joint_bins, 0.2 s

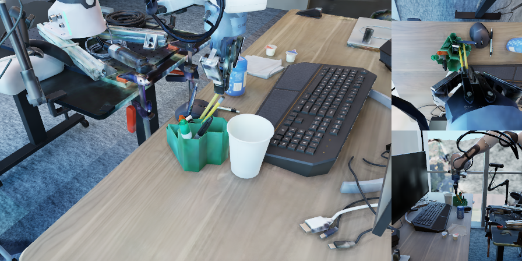R joints -10 36 -9 -95 6 130 -25, 651 -204 152, -2 1 -100, -7 100 1, 16. Camera 914 -705 476, -43 66 -61, 84 54 0

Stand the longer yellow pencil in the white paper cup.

128 128 128 129 128 127 128 0
